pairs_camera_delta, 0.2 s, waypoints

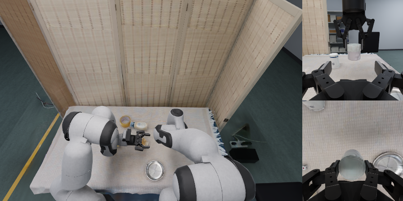R 127 286 1054, -4 68 73, -8 73 -68, 47. L -13 289 1070, 100 4 0, -3 74 -67, 85. Camera 1141, 3 -67 -74

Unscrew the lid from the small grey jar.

R: position x=-9 y=-16 z=-11 rotation rx=+0.0 ry=+1.2 rz=+0.7 grip=-40 | L: position x=+48 y=+2 z=+2 rotation rx=+0.0 ry=+0.0 rz=-0.2
